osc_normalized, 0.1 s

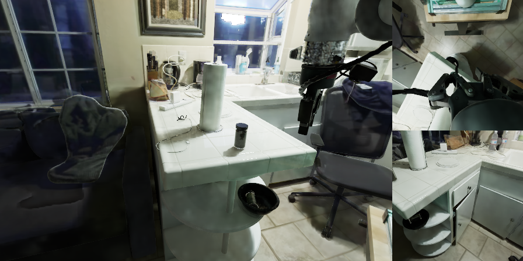R 368 12 465, -2 -9 -100, 0 100 -9, 57. Camera 299 581 657, 57 -72 -40, -78 -63 2

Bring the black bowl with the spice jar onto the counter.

[0.019, 0.029, -0.083, -0.075, -0.005, 0.012, 0.03]
